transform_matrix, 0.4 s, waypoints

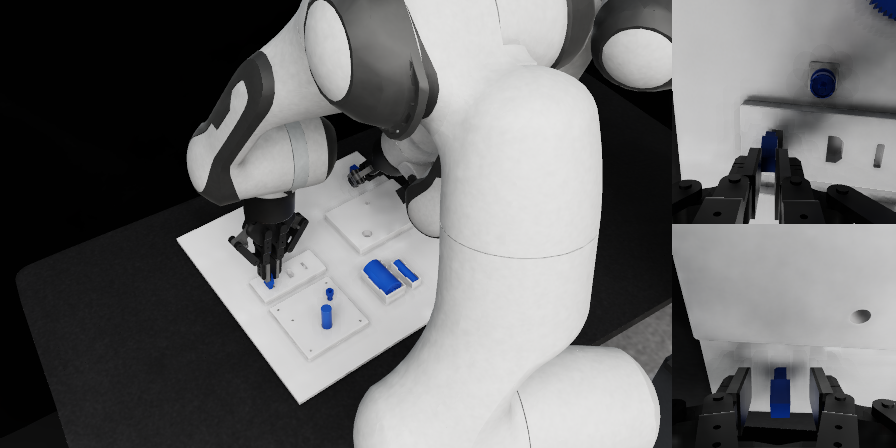R 603 8 35, 59 11 -80, -18 98 1, 34. L 481 258 54, -13 16 -98, 9 -98 -17, 9. Camera -178 507 884, 60 -34 -73, -51 -86 -2
right matrix: -0.789 -0.179 0.588 0.603 -0.139 0.984 0.113 0.008 -0.599 0.008 -0.801 0.035; gripper: 0.034
left matrix: 0.987 0.086 -0.134 0.481 0.107 -0.981 0.159 0.258 -0.118 -0.171 -0.978 0.054; gripper: 0.009

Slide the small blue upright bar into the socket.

right matrix: -0.787 -0.176 0.591 0.603 -0.137 0.984 0.110 0.008 -0.601 0.005 -0.799 0.035
left matrix: 0.969 0.082 -0.231 0.482 0.121 -0.979 0.161 0.257 -0.214 -0.184 -0.959 0.054; gripper: 0.000
